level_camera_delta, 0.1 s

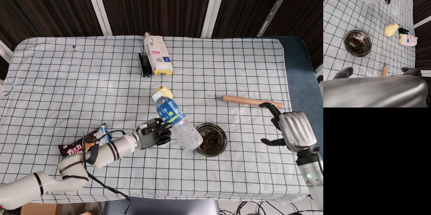R 300 635 221, -59 71 38, -12 -55 83, 98, tips -19 67 139, -24 155 141, -27 81 82, -41 82 70, -57 80 61. L 29 629 222, 84 -54 11, 38 72 58, 62, tips -16 81 130, -6 133 149, 9 80 90, 27 80 84, 43 78 76. Camera 856, -1 92 40, 100 1 0

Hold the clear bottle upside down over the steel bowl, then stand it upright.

R500500500500500500505i500499500 L477519502524497519456t500500500i500500500m500500500
